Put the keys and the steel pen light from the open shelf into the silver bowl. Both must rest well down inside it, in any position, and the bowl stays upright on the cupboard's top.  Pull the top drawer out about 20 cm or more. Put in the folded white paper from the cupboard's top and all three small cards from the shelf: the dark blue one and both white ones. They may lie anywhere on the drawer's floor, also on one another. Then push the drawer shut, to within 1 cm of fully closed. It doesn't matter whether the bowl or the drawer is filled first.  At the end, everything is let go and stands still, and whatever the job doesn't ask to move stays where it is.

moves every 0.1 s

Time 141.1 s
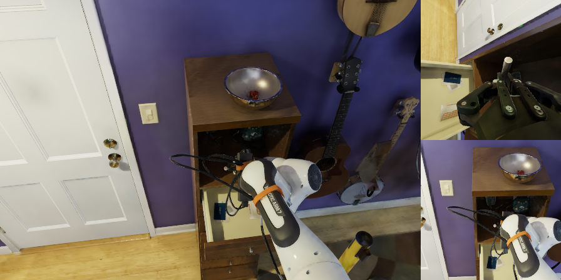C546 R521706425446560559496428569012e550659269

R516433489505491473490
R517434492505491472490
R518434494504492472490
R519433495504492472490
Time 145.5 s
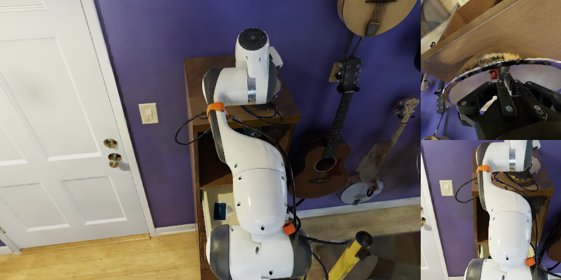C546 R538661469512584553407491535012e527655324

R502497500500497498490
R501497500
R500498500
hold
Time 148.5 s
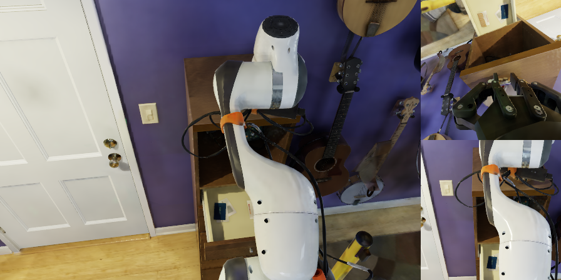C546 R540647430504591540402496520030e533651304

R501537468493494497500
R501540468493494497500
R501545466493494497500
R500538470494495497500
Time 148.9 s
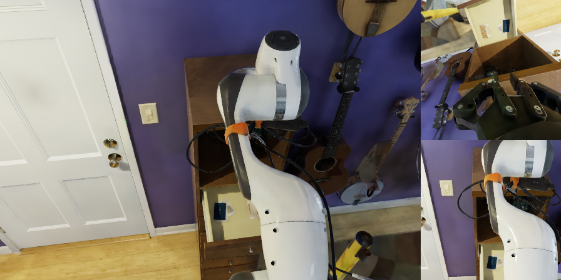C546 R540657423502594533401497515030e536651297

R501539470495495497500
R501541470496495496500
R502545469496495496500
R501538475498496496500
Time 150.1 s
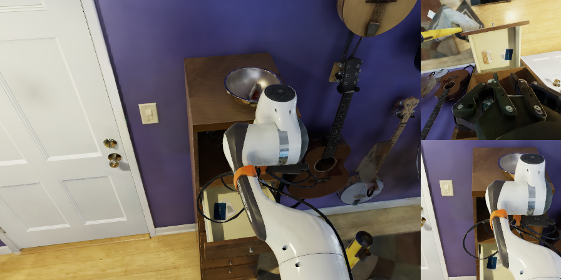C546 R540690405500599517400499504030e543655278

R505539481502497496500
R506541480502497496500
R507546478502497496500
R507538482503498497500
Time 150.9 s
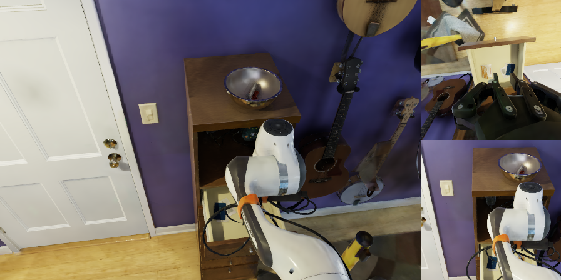C546 R541712394499599511400499499030e547659268

R507539482502497496500
R507541481502497496500
R508545480502497496500
R508538483503498496500
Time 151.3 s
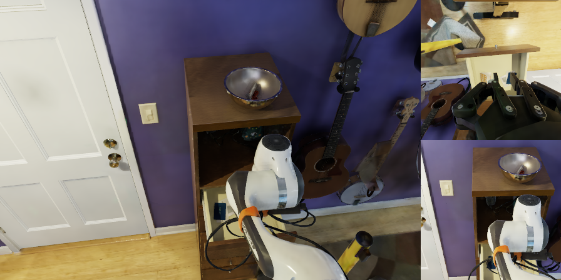C546 R542723389499600507400499496030e548661264

R508539483503497497500
R508540482503497497500
R508545480502497497500
R507538484503497496500
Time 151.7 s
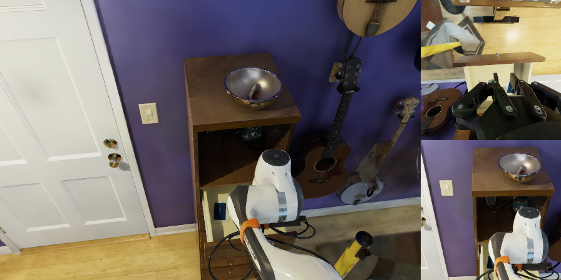C546 R543734383499600504400499493030e549663261

R507539484503497496500
R506541484503497496500
R507546483503497496500
R507537487503498497500
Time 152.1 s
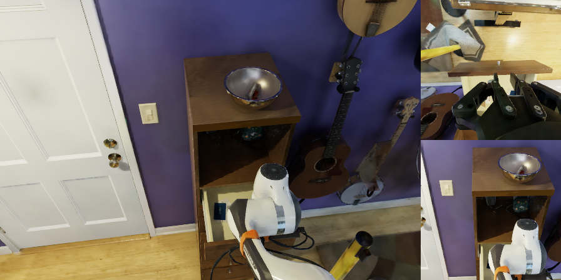C546 R543746379499600502400500491030e549664258

R506539490504498497500
R506541492504498497500
R506543493504498497500
R505544495504498497500
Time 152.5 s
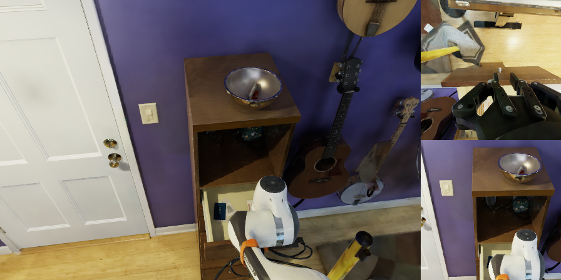C546 R543756376499600501401499490030e549665258

R505541498504498497500
R505536500503498496500
R505530501503499496500
R506524502503499496500
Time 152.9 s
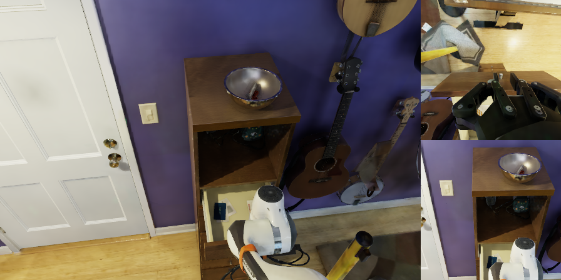C546 R543766375499600501401499489030e549663260

R506520503504499497500
R506518503504499497500
R505516502504499497500
R505515502504499497500e501500501
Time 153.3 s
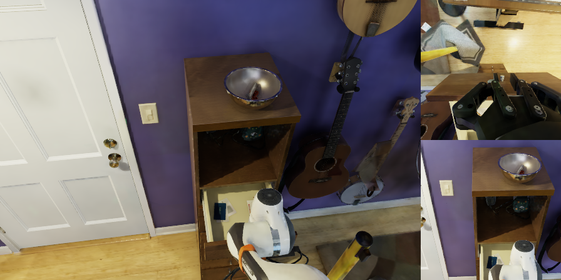C546 R544770376500600501401500489030e548662263

R505515502504499497500e502500501
R504515502504500497500
R501512502504500498500
R499508502503499498500
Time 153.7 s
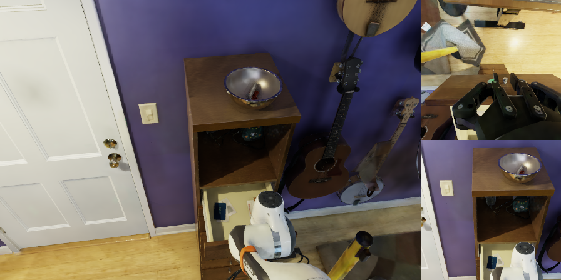C546 R545772376500600501401500489030e549661264

R499506502503499498500
R498504503504499498500
R499504503504499498500
R499503503504499498500
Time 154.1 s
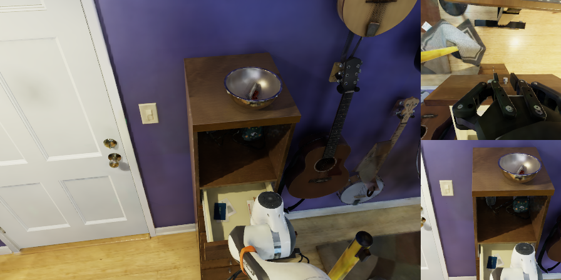C546 R545773376500600501401501488030e549661264

R498503501503500498500
R498502500
R498500500
R498499500
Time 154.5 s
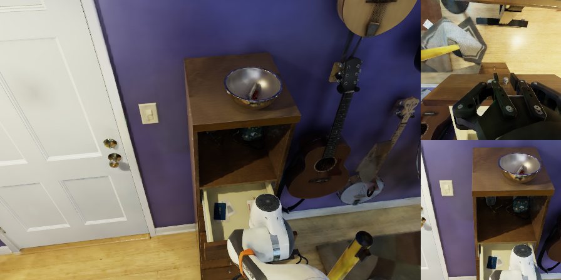C546 R545774376502600503401502488030e549661264

R499498500
R499498500
hold
hold
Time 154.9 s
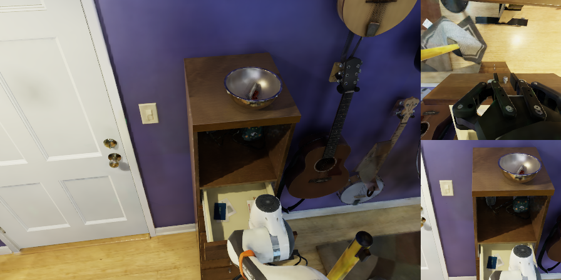C546 R544774376502600504401502489030e549662264

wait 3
R500500507
R499500514
R497500529501500501500
R497500543502500502500
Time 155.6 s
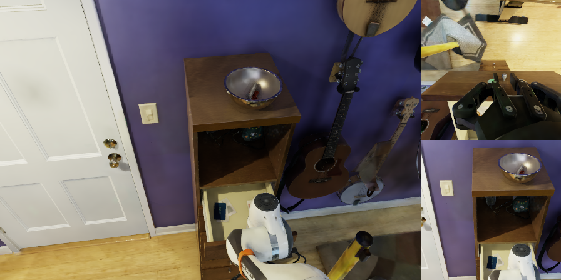C546 R544773378502600506401502488030e549661265

R499501537
R499503541500501504500
R498502548502501505500
R498501550503501506500
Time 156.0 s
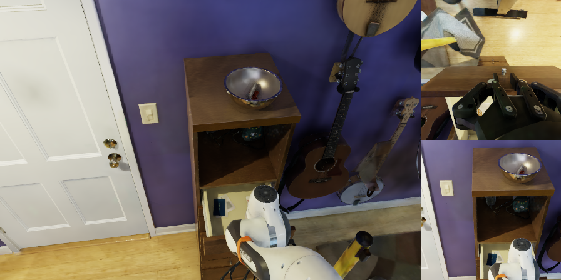C546 R542773387499600508401500489030e550657274

R498501555504500506500
R498501558505500507500
R499501555505499506500
R500500558505499506500
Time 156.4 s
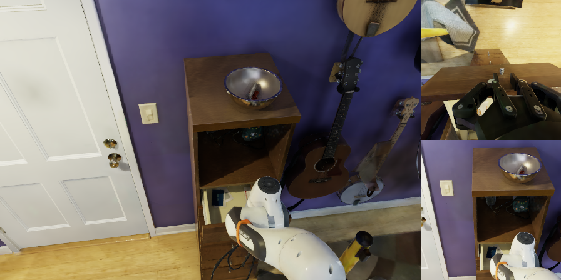C546 R540774401492599512401493490030e549654288

R500500560505499505500
R501500556505500504500
R501500559506500504500
R501500561506500504500
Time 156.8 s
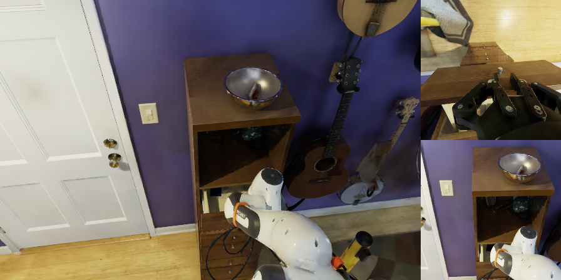C546 R538774412486598516401487490030e546653298

R502499557506499503500
R503499558507499502500
R504499555507499501500
R505498552506500501500
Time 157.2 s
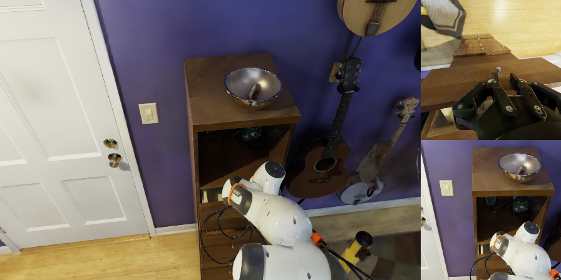C546 R535774425478595521402480490030e539653310

R506498544505499500500
R507498539505499498500
R507498534504499498500
R506498530503499498500
